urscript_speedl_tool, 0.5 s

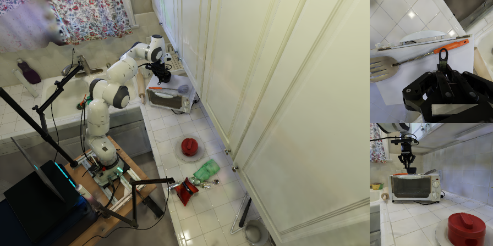R -179 1030 1163, -2 100 -6, -92 1 39, 18. Camera 1290, 0 81 59, 100 0 0

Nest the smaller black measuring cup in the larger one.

speedl(in_tool([-0.001, 0.000, 0.000, 0.00, 0.00, 0.00]), a=5)
rq_move(254)
